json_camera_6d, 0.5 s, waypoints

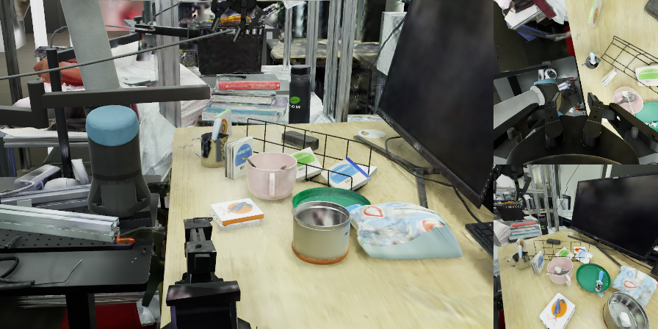R -53 -343 1414, -44 85 30, 89 44 5, 49. Camera 586, 0 -93 -37
{"arm": {"position": [-0.053, -0.343, 1.414], "rotation": [0.092, -0.285, 0.954, 0.895, 0.444, 0.046], "gripper": 0.049}}

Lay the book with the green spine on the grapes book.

{"arm": {"position": [-0.019, -0.258, 1.613], "rotation": [0.270, -0.259, 0.928, 0.939, 0.282, -0.195], "gripper": 0.049}}
